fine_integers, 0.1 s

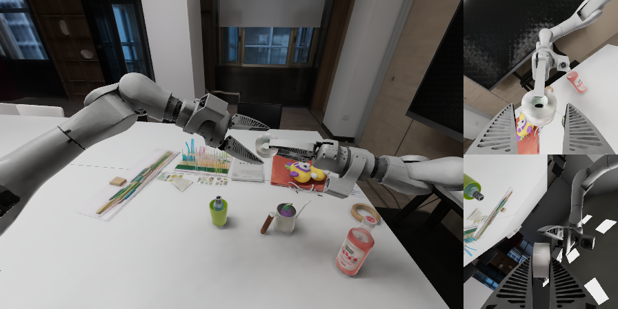R 513 -97 374, 31 95 8, -62 13 77, 32. L 517 -62 379, 11 -90 -43, -76 21 -62, 96. Base. Camera 43 25 618, 87 0 -50, 0 -100 1
51343,-9723,37410,-3229,17272,16728,3177,51672,-6199,37856,10745,-21336,14196,9627,0,0,0

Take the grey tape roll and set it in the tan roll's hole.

51161,-11897,37086,-2881,17274,16802,2594,51513,-4145,39215,10727,-21362,14283,9776,-10,-1,-2
